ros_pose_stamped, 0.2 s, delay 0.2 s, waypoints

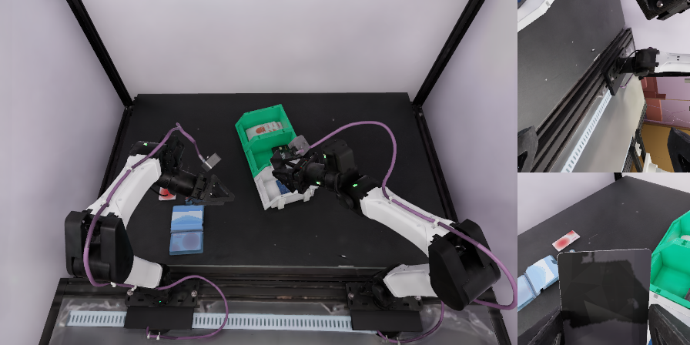R 298 -27 211, 44 79 -42, 81 -56 -20, 53. L 198 124 219, -17 -88 -44, -31 -38 87, 86. Camera -170 11 970, 51 3 -86, 2 -100 -2
right_pose: {position: {x: 0.2982, y: -0.0270, z: 0.2113}, orientation: {x: -0.769, y: -0.342, z: -0.433, w: 0.324}}
right_gripper: {position: 0.0526}
left_pose: {position: {x: 0.1977, y: 0.1244, z: 0.2194}, orientation: {x: 0.831, y: -0.177, z: 0.010, w: 0.527}}
left_gripper: {position: 0.0864}

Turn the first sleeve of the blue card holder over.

right_pose: {position: {x: 0.2562, y: -0.0166, z: 0.2598}, orientation: {x: -0.606, y: -0.399, z: -0.526, w: 0.443}}
right_gripper: {position: 0.0514}
left_pose: {position: {x: 0.1811, y: 0.0815, z: 0.2648}, orientation: {x: 0.749, y: -0.037, z: -0.030, w: 0.661}}
left_gripper: {position: 0.0867}
